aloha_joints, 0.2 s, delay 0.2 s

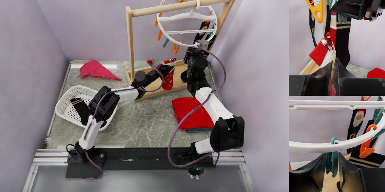R joints 11 82 65 26 17 -3, 473 -261 375, 98 -10 14, -10 -100 1, 23. L joints -42 130 89 65 17 -9, 435 -167 286, 45 -80 40, -88 -48 3, 5. Camera -176 5 957, 52 -2 -85, 0 -100 2
[-0.739, 2.266, 1.551, 1.138, 0.294, -0.165, 0.06, 0.191, 1.433, 1.129, 0.457, 0.291, -0.049, 0.27]

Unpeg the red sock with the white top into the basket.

[-0.665, 1.870, 0.953, 1.365, 0.315, -0.153, 0.00, 0.193, 1.435, 1.128, 0.460, 0.301, -0.051, 0.54]
